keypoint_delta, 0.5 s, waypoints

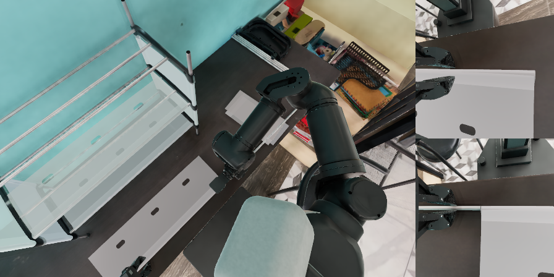R 123 981 188, 7 100 6, -70 1 71, 9. L -252 980 -177, 10 96 28, -69 -14 71, 16. Camera 996, 0 94 34, 100 0 0

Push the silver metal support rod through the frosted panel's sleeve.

R503495505491501507505500493 L500500500511502489489498511
